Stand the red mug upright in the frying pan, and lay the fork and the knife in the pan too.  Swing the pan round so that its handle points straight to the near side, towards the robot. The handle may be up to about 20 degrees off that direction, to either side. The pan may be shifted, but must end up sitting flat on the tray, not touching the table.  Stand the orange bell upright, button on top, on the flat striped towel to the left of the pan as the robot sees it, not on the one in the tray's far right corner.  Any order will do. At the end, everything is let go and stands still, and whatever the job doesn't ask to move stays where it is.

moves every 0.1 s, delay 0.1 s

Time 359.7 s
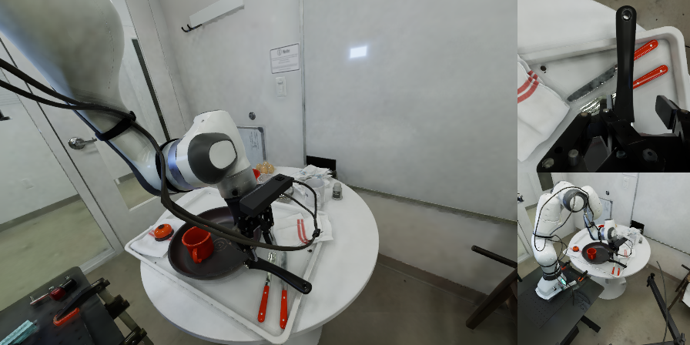C526 R492595339519596482434499425055e423447299

R502504500
R501502500
hold
hold
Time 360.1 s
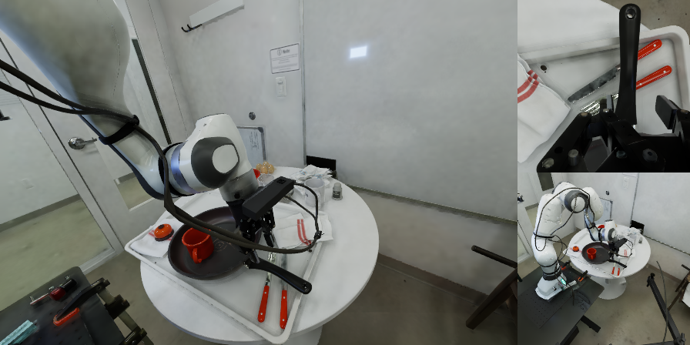C526 R493597339519597483435499424055e424448299

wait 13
R502508498
R504517496
R506526495
R506534494
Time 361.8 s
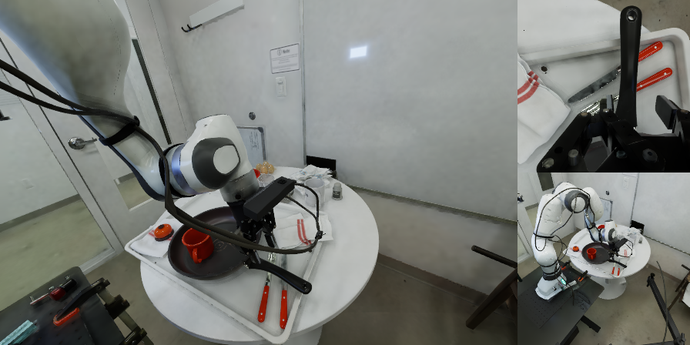C526 R494598338520596483436500424055e425449300

R507538496
R509539498
R509530501
R508521503
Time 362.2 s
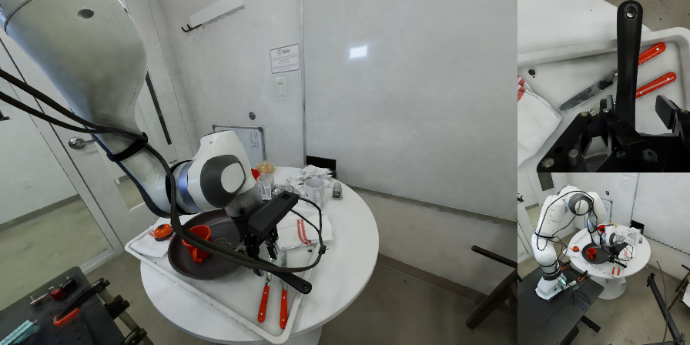C526 R494606335519597483436499423055e429453301

R506513505
R505508505
R503506504
R501504503
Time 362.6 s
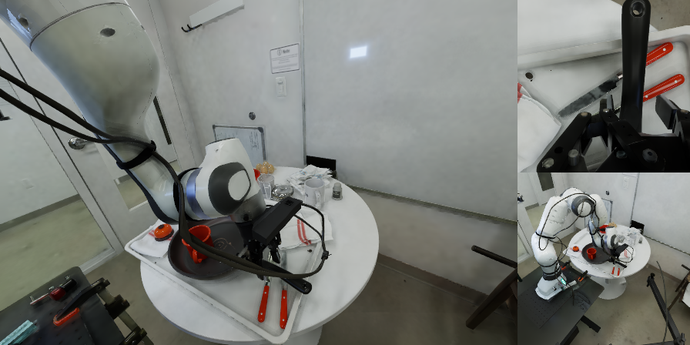C526 R496609336519597483435500424055e431455303

R500503501
hold
hold
R500499498
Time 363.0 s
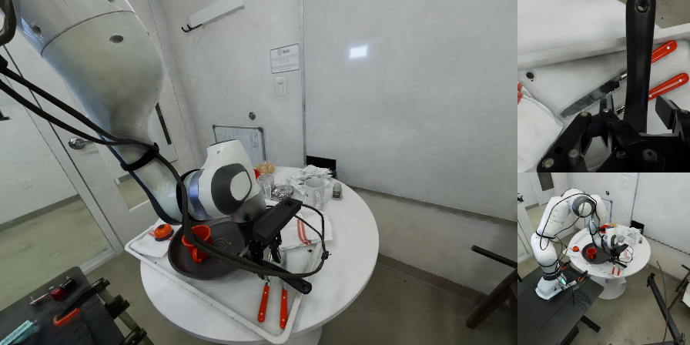C526 R496610337519597483434499424055e432456304

hold
hold
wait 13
R499499500500499501460
R499498500500499501460
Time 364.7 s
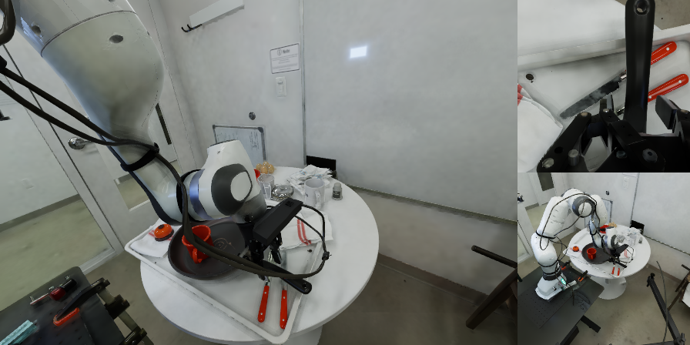C526 R496610336519597482434500425052e432456304

R499498500500499501460
R499498500500500501460
R498499500500500500469
R498499500500500500475
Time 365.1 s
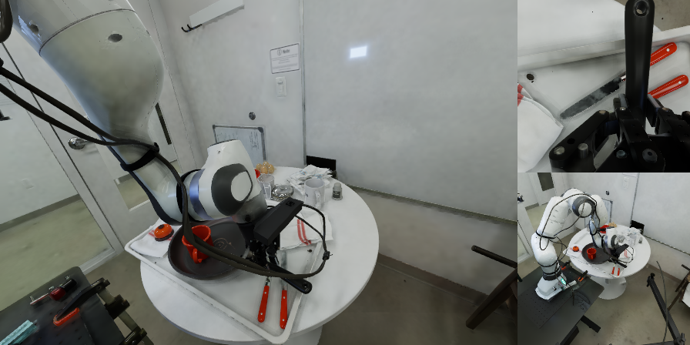C526 R496610336519597483435500424026e432456303

R495498498499503500475
R493497496499506500475
R487496491499511500490
R482494487499515500490
